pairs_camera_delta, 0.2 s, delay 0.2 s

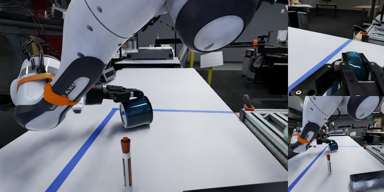R -32 -11 630, 92 -2 40, 39 26 -88, 25. Camera 293, -2 -96 -29

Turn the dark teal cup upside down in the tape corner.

position x=-5 y=-35 z=+17 rotation rx=-5.5 ry=+0.1 rz=+15.7 grip=-25
